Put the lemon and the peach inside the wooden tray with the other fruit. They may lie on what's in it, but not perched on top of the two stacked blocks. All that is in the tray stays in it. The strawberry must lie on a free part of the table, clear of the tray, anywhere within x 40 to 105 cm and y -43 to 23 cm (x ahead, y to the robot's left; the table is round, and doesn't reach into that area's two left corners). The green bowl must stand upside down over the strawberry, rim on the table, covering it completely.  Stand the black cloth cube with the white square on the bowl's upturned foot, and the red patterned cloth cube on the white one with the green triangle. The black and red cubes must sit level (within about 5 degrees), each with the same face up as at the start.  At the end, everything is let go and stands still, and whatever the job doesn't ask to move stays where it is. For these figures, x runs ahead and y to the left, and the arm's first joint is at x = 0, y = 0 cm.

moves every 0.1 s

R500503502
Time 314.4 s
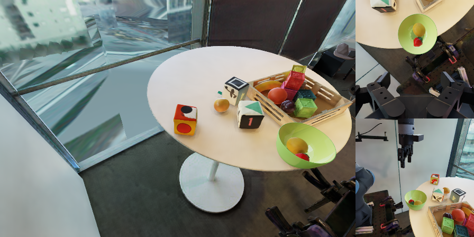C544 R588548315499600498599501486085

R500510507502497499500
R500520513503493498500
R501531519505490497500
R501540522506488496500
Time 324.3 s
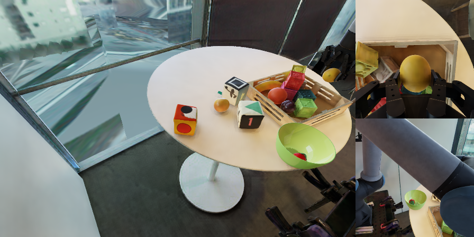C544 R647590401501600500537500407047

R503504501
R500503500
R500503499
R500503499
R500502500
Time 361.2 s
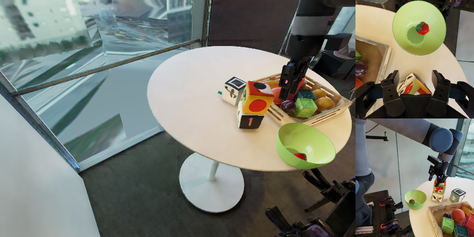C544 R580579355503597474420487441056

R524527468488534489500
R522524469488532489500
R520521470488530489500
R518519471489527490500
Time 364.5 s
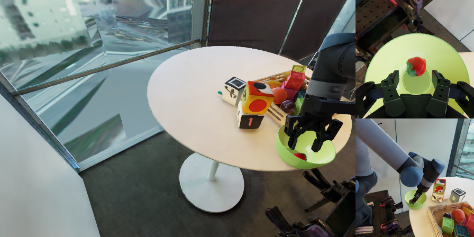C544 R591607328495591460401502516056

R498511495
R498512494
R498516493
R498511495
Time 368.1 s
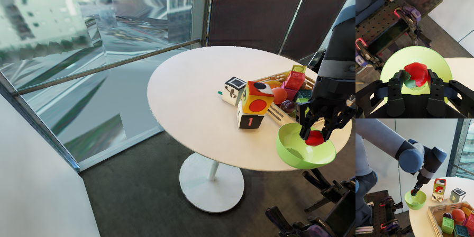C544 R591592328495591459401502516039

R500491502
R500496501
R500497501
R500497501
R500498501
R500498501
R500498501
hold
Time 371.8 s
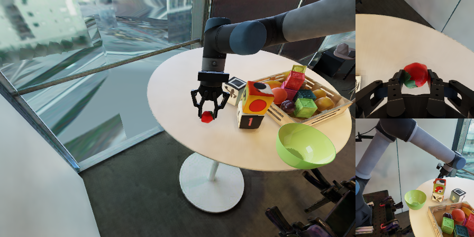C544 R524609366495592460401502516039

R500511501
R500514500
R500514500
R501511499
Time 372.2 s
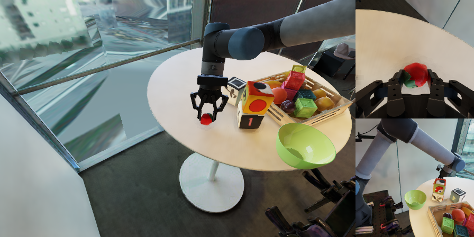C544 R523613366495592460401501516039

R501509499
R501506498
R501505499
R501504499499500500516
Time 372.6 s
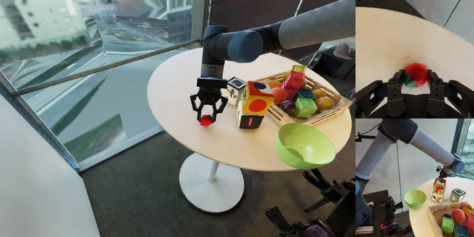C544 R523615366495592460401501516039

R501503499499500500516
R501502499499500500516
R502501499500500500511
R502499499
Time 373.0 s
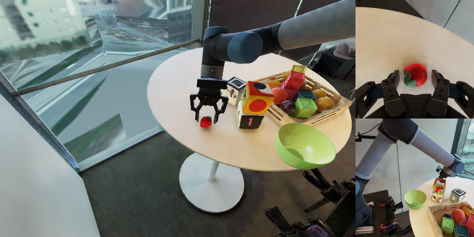C544 R523615366495591460401501516055

R501497500
R501490504
R501485507
R501487506
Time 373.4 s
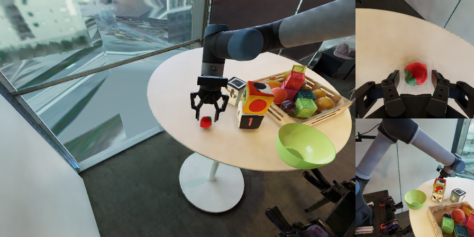C544 R524613367495591459401502516055

R501486506
R501484507
R501485507
R501485504500500500477
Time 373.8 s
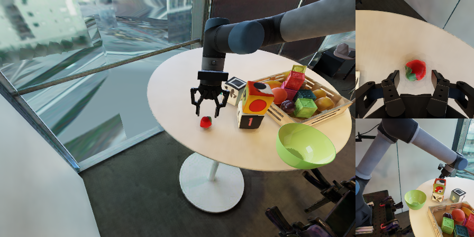C544 R524610368495591459401502516055

R501483502500500500477
R501483502501500500478
R500489502501500500493
R500494502
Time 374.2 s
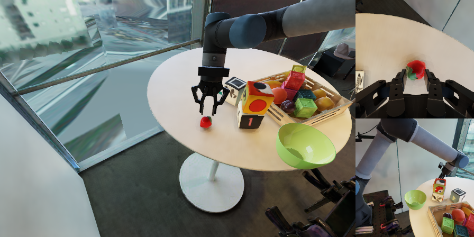C544 R524607369495591459401502516032

R500496502
R501497501
R501498501
R501498500
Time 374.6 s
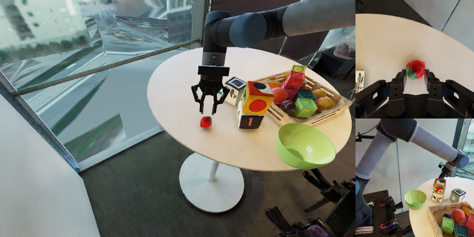C544 R524606369495591459401502516032

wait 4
R502498497501501498500
R509494488504501492500
R519489477508503484500
R529482468514504478500
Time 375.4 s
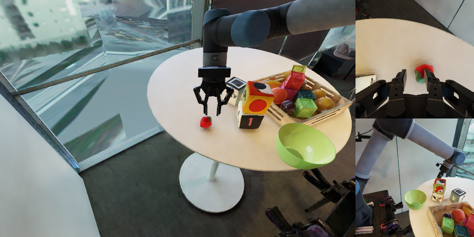C544 R529603364506594465403513519032

R536476464518505474500
R539471464522505474500
R539469468524506476500
R535470473524505480500
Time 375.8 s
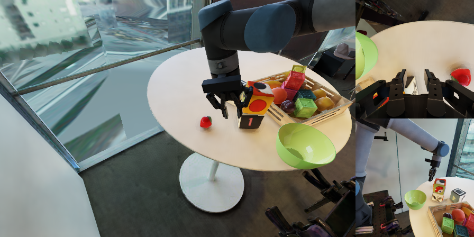C544 R543593351535593489413536532032

R528475480521504485500
R517483487514502491500
R507493494507501496500
R501498498
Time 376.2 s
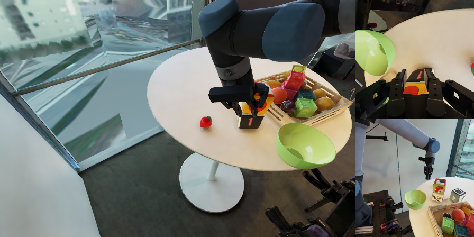C544 R549587347545589502418540541032

hold
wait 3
R503503500502501499500
R512509502508502496500
R525515504516503491500
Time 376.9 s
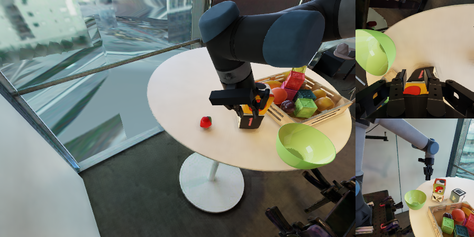C544 R551589347548587507420541544032

R536518505524504488500
R543515503530504487500
R546508500534504488500
R545500495535504489500
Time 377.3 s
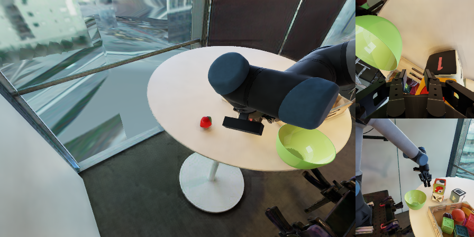C544 R565594348561574530428535560032

R541494492532504491500
R532492491526503493500
R521492493517501496500
R509496496508500499500
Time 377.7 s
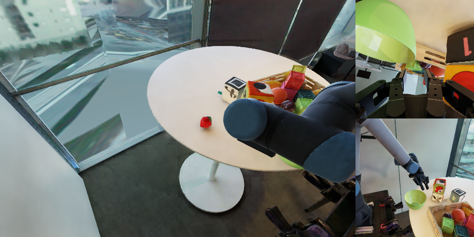C544 R577592345569552550433519572032

R502498499
hold
hold
hold
R501505501
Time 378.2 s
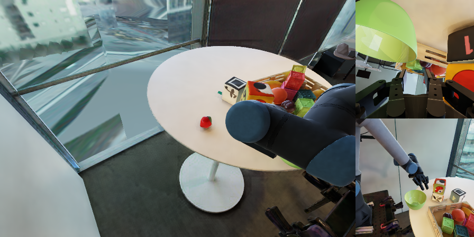C544 R578591345569552550433518572032

R502510501
R503515501
R504516500
R505515500
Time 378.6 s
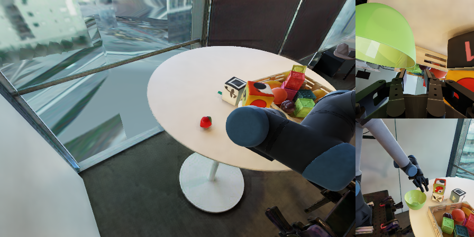C544 R578596345568552551433517572032

R505514500
R504511500
R503510500
R502507500
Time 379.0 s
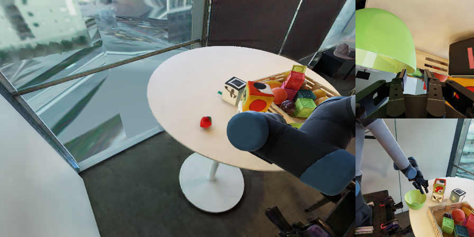C544 R579599345568552551433517572032

R502506500
R502504500500500499468
R502503500500500499468
R501502500499500499469
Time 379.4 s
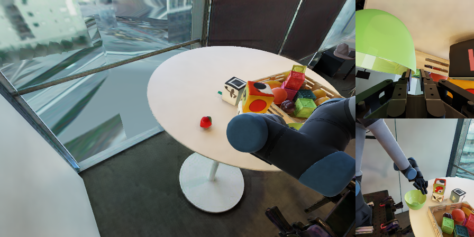C544 R580599345569552551433518572010

R501502500499500499484
R501501500
hold
hold
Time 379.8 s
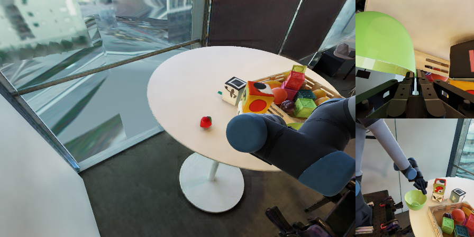C544 R580600345569552551433518572004

hold
R501496499
R501492498
R501489498
R501488498
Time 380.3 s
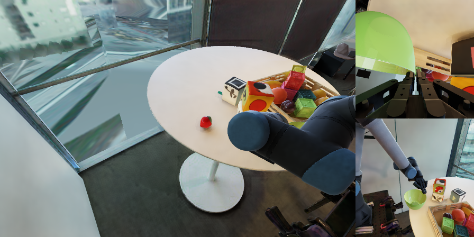C544 R580597345569552550433519572004

R501488498
R501487498
R498488497497499499496
R495488496493498498496
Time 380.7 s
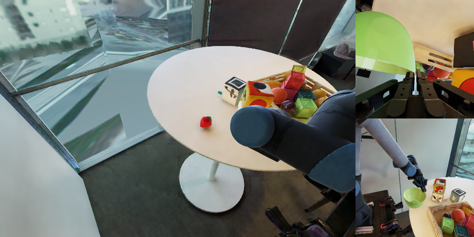C544 R580594344569552549433521571004

R490492494487496495496
R487495493483495493496
R485497492482494492496
R484496492483495493496
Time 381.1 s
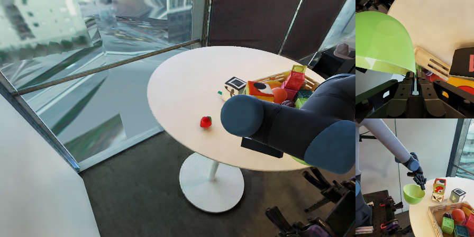C544 R576592341571556542432541561004

R487497494487496495496
R486498494488496496496
R487499494489496496496
R485499494489496495496
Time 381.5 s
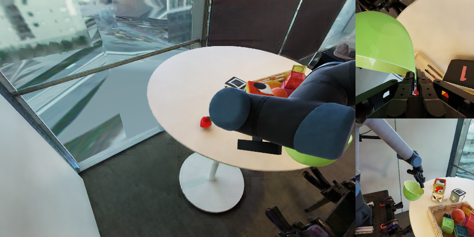C544 R572592339573558537432553550004

R489499496492498496496
R490500496493498497496
R491500496493498498496
R489500496492497497496
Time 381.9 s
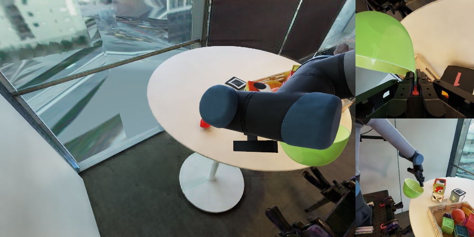C544 R569592338574559533433561543004

R490499496493498497496
R491499496494498497496
R492500497495498498496
R494500498496498499496
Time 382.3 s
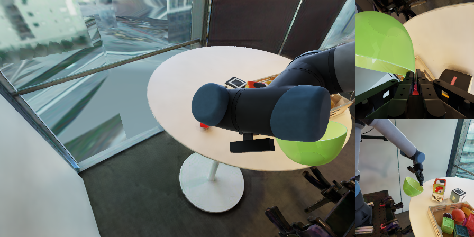C544 R566591336575559530434565537004

R494500498497499499496
R494500498497499499496
R493499498496499498496
R494499498496498498496
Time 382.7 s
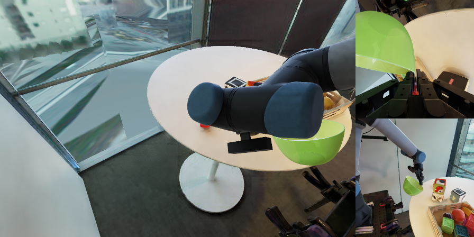C544 R564591336576559528435568533004

R495499498497499499496
R495500499498499499496
R495500499498499499496
R496500499
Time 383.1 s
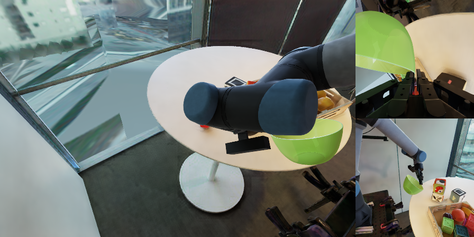C544 R563591335576558528436570530004

R496500499498499499496
R496500499
R495500499497499499496
R496500498
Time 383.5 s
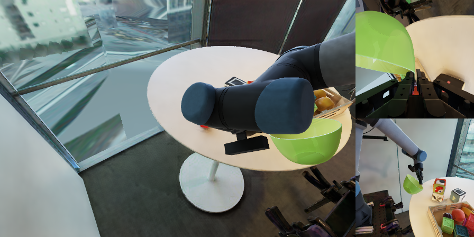C544 R563591335577558527436571528004

R496500499497499499496
R496500499
R496500499498499499496
R496500498
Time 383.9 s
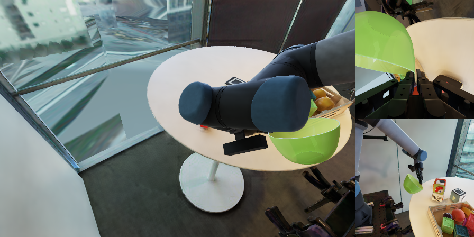C544 R561592335577558526437573526004

R496500498498499499496
R497499499
R498499500
hold
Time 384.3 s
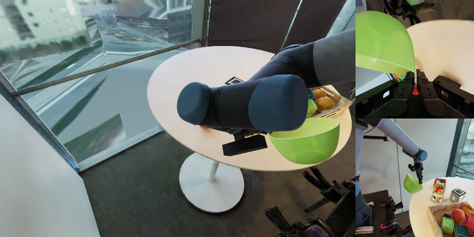C544 R561591334577558525437574524004

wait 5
R494500498496499499496
R488500496491498497496
R484500494488497495496
R488500495490497496496
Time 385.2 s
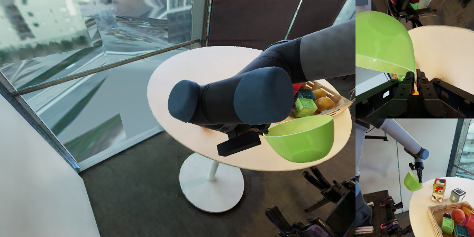C544 R557591333579558521439578515004

R488501495491497496496
R487501496490497496496
R484500495488496495496
R488500496491497496496
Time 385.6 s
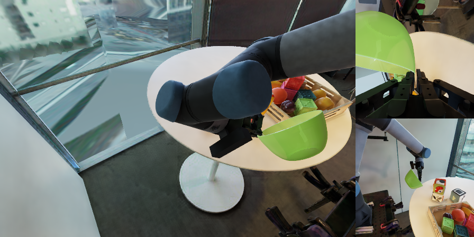C544 R553591332581556518442582503004

R488500496491497496496
R487501497490497495496
R484500496487496495496
R489500497491498496496
